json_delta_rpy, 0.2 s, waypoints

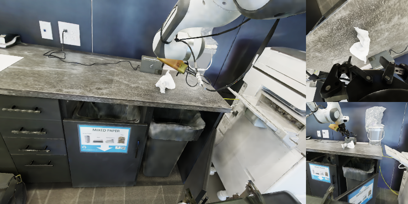R 792 67 132, 52 -11 -85, 52 82 22, 88. Camera 17 363 433, 81 -25 -53, -18 -97 19

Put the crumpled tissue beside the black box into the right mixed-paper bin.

{"arm": {"position": {"x": 2.8, "y": 2.4, "z": -17.5}, "rotation": {"roll": 0.1, "pitch": 0.1, "yaw": 0.1}}}
